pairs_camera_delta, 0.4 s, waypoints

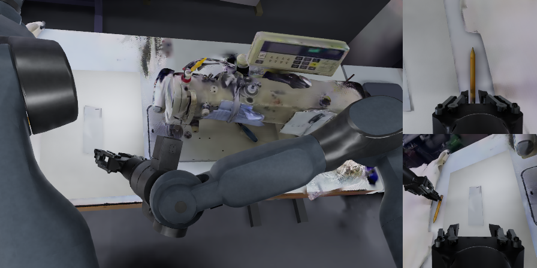R -219 45 765, -62 -21 76, 74 18 65, 59. L -445 -64 844, -24 43 87, -97 -13 -21, 20. Camera 840, 24 -42 -88

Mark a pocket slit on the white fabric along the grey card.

R: position x=+0 y=+0 z=+0 grip=+1 | L: position x=+3 y=-2 z=-9 rotation rx=+0.0 ry=-0.1 rz=+0.0 grip=+1
